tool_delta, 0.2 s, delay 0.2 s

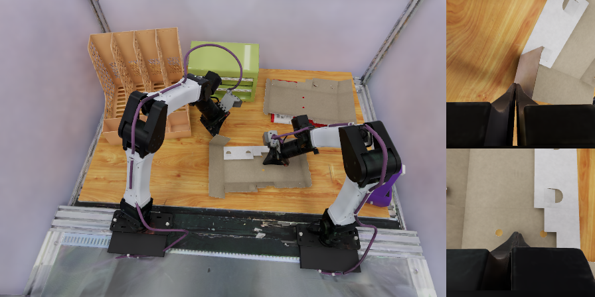R 161 874 445, -84 54 -4, -5 0 100, 0. L -23 826 542, 45 89 -7, 46 -30 -84, 0. Camera 895, 0 87 50, 100 0 0

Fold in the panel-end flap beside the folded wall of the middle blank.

R491497502500495503501 L483546517502500502500
